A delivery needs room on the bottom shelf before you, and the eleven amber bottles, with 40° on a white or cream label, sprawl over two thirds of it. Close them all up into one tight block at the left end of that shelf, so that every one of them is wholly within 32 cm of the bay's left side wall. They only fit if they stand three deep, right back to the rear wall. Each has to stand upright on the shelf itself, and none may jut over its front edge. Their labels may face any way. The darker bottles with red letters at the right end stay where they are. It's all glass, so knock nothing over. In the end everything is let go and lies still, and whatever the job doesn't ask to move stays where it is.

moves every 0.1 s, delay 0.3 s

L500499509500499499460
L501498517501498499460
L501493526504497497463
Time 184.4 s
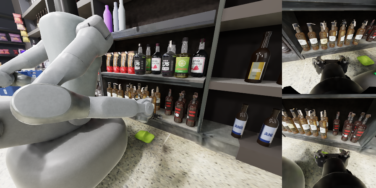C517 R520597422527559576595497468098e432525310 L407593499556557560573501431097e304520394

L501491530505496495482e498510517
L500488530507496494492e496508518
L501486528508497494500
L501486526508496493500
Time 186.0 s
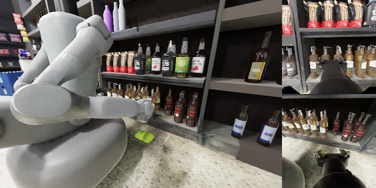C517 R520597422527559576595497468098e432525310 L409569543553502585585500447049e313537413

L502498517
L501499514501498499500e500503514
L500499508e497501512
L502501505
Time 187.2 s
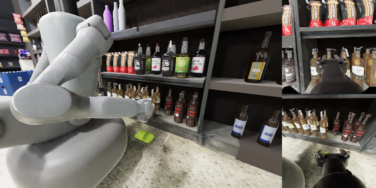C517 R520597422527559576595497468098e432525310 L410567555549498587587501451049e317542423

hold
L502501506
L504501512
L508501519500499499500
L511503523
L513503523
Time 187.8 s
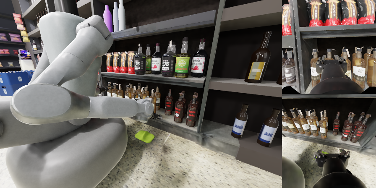C517 R520597422527559576595497468098e432525310 L411568558549498587587501451049e319544425

L512503520
L509503513
L507503510
L507503509
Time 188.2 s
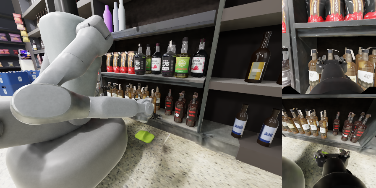C517 R520597422527559576595497468098e432525310 L415568567548498588588500452049e324547432

L506501508
L504501503500500500460
L502501500500500500460
L501500499500500500464e496498503
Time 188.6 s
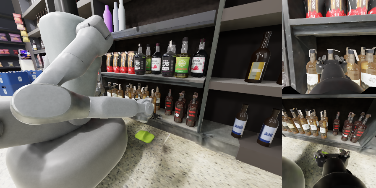C517 R520597422527559576595497468098e432525310 L417569571548498588588500452049e326548435

L500500500500500500472e496498503
L501500500500500500472
L501500500500500500472
L500496500
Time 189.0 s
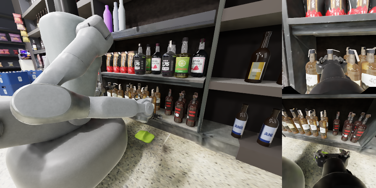C517 R520597422527559576595497468098e432525310 L417569571548498588588500452029e326548436

L500491500
L500487500
L500484500
L499484501
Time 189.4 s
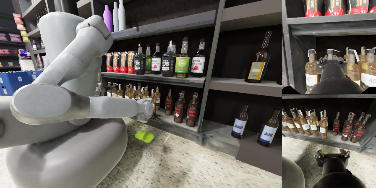C517 R520597422527559576595497468098e432525310 L418569571548499588588500452029e326548436

L499485503
L499485504
L500485504
L500485504
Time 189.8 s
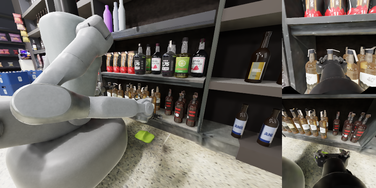C517 R520597422527559576595497468098e432525310 L418569570548501588588500452029e325547436

L500485504
L500485503
L501489502
L501494501
L500498501
hold
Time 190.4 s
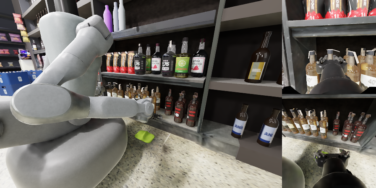C517 R520597422527559576595497468098e432525310 L418566571548499588588500452029e325547436

hold
L500500508499498500490
L500500516499496501490
L500500526499493501490
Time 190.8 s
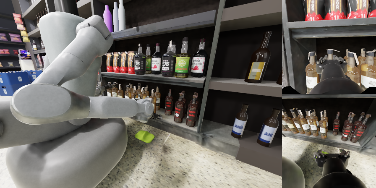C517 R520597422527559576595497468098e432525310 L418565571548499588588500452029e326548437

L500502532498491501490
L501503534498491500490
L501503533499491500490
L500505533499491501490
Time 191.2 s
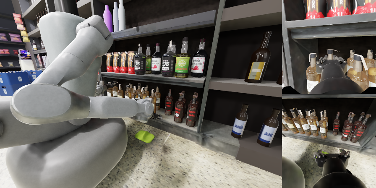C517 R520597422527559576595497468098e432525310 L417564581539500592592500461029e332550441

L501506533499492501490e521501527
L501506533499492500490e519499529
L501505533500492501490
L499505532500492501490
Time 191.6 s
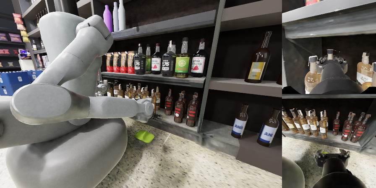C517 R520597422527559576595497468098e432525310 L416564595526500596596500474029e343552450

L499505532499493501490
L498505530499494501490
L496504526499495501490e512492525
L496504520499496500490e507492522
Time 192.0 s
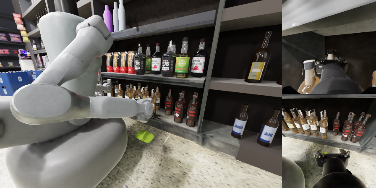C517 R520597422527559576595497468098e432525310 L416564609515500599599500485029e352551461

L499505516500497501490
L501505512
L501505510499498501490
L502505506
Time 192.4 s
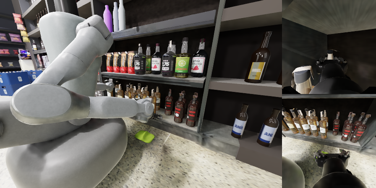C517 R520597422527559576595497468098e432525310 L413564618508500600600499492029e357548469

L503506502e498496507
L502508500e495497506
L502508499
L502507499
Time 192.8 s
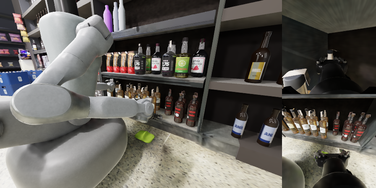C517 R520597422527559576595497468098e432525310 L413565621506501600600499495029e359547472

L502508500
L503508500
L504506499
L505502499e497498504
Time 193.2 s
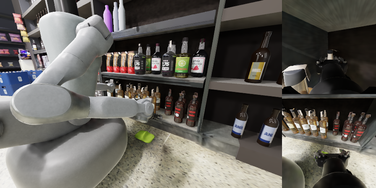C517 R520597422527559576595497468098e432525310 L412568621505501600600499495029e358547473

L505502499e497498504
L503502499
L502502500
L502502500
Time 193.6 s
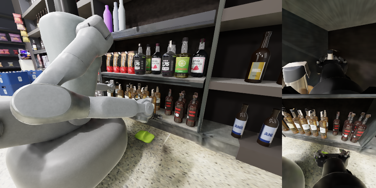C517 R520597422527559576595497468098e432525310 L413569621506501600600499494029e358546473

L501502500
L501502499
L500502499
hold
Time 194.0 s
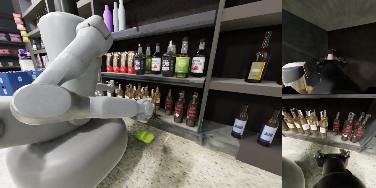C517 R520597422527559576595497468098e432525310 L413569621506501600600500494029e358546474

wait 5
L500501500500500500520
L500501499500500500520
L499502491500500501517
L497508482499500501505
L498508475
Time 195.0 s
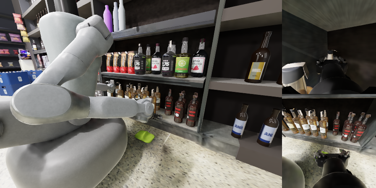C517 R520597422527559576595497468098e432525310 L414567621506499600600499494044e357547473

L498505472
L500503471500501501500
L501503472e482503486
L500504470500501500500e481502486
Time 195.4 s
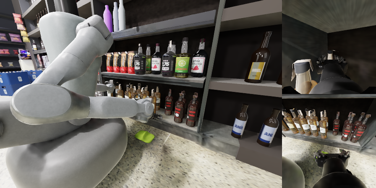C517 R520597422527559576595497468098e432525310 L413567613506499600600500494048e353548468

L501504468500502500500
L499506468499503500500
L497505470499503501500
L494505470499503501500
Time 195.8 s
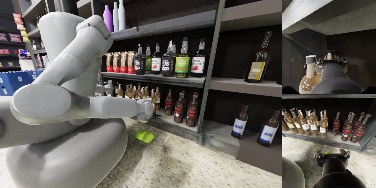C517 R520597422527559576595497468098e432525310 L413567601508498600600500492048e346550462

L493505468499504500500
L489505468499505500500
L486505469499506501500
L483504474500505501500
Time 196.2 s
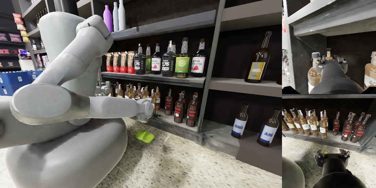C517 R520597422527559576595497468098e432525310 L411567589513498599599500487048e337549454

L483504478500505500500
L489505486499503500500
L488505491499502501500
L487503492499503500500
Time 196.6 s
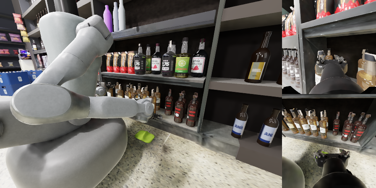C517 R520597422527559576595497468098e432525310 L406567578521497598598500479048e325546447

L485505492
L489505493499502501500
L491505495
L489505498499501501500
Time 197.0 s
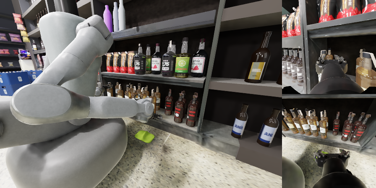C517 R520597422527559576595497468098e432525310 L402566575524497597597500476048e318543444

L491505498
L490505498499501501500
L491505497499502500500
L492505498
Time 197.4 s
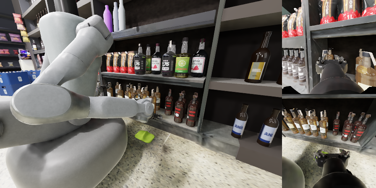C517 R520597422527559576595497468098e432525310 L399566574526498596596500474048e314541443

L495506498
L497505499
L497505499
L497505499
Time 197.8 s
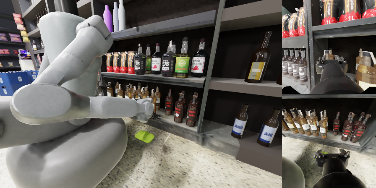C517 R520597422527559576595497468098e432525310 L397566573528497596596500472048e312540443

L497505499
L498504500
L498503500
L499502500
hold
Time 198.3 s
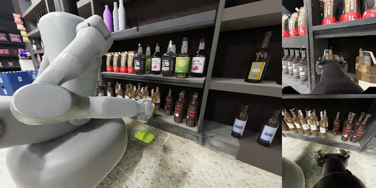C517 R520597422527559576595497468098e432525310 L397567573528498596596500472048e312539443

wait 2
L495501507500502500500
L489502514500504500500
L491501523
L499502524
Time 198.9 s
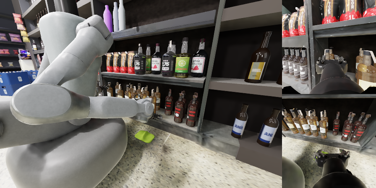C517 R520597422527559576595497468098e432525310 L397568574530499595595499470048e312539444

L503500516
L504502512
L506502512
L506500512
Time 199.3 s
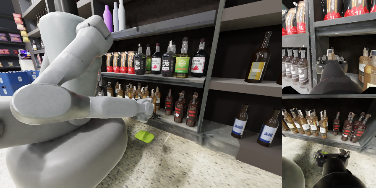C517 R520597422527559576595497468098e432525310 L394568582531498595595500469048e312539448

L504501508
L503501503500501500460
L502500500500501500460
L501495500500501500464
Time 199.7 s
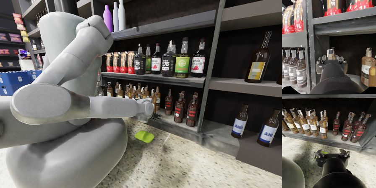C517 R520597422527559576595497468098e432525310 L395569587531498595595500469048e314540451

L501490500500500500472
L501487500501500500472
L500484501501500499472
L500484502
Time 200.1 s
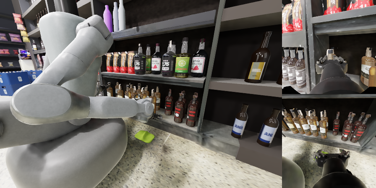C517 R520597422527559576595497468098e432525310 L396569586532500595595500468029e314539451

L501484503503500499490
L501484504503500499490
L501484504503500499490
L501484504503500498490
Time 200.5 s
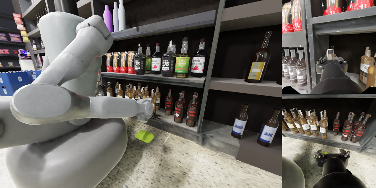C517 R520597422527559576595497468098e432525310 L396569585532502595595500468029e312538451

L501484504503499498490
L501486503503500499490
L502490502
L502494502
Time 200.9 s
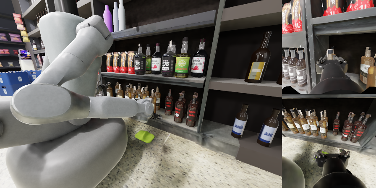C517 R520597422527559576595497468098e432525310 L395568586532501595595500468029e312538451

L501497501
hold
hold
hold
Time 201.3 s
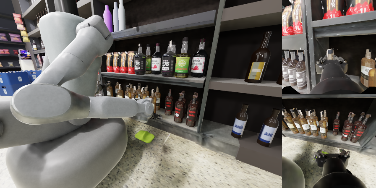C517 R520597422527559576595497468098e432525310 L396565586532499595595500468029e313538452

L508500504
L515500508499502500490
L525501512498503500490
L529504514498503501490
L531504515499504501490
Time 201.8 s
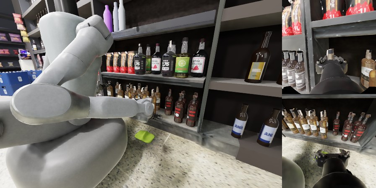C517 R520597422527559576595497468098e432525310 L399564588534499594594500466029e315539454

L531504516499505501490
L530505517499504500490
L530504517499503500490
L530505517499504500490
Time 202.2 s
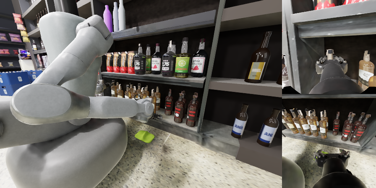C517 R520597422527559576595497468098e432525310 L411564595539500592592501461029e322541461

L529504518499504501490
L516504511
L513504510500502500490
L515506512
